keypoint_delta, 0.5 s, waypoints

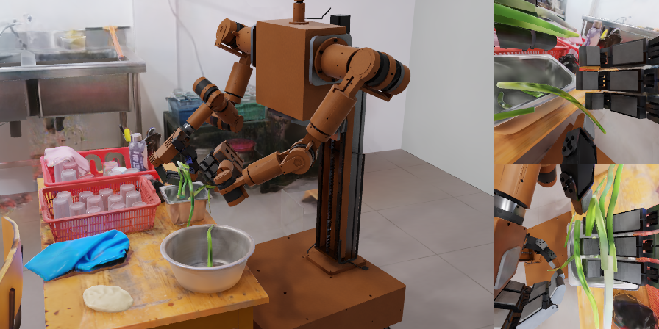R -194 750 1891, 78 63 -7, 48 -66 -58, 12, tips -136 -60 124, -114 -76 116, -88 -100 114, -68 -127 103. L -127 833 2033, -66 74 -13, -55 -36 75, 4, tips -136 69 119, -116 88 116, -76 96 106, -54 120 96. Base. Camera 913, 0 34 94, 100 0 0

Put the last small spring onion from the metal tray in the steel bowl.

R482448502498501481493505487t500500500i500500500m499499500r499500500 L497493499501500497496497503t500500500i500500500m501499499r501499499 B500500500
